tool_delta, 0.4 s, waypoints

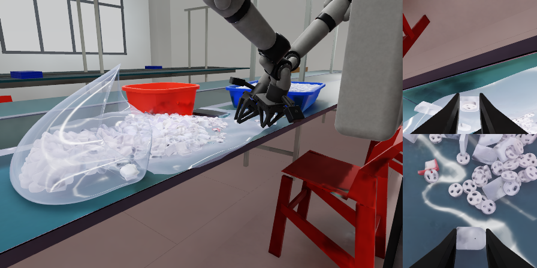R 127 199 891, -62 78 -10, -16 0 99, 30. L 203 198 823, -15 93 34, -91 1 -42, 21. Camera 213, 0 27 96, 100 0 0

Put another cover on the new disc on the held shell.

R524495459522500473493 L500500500500500500493
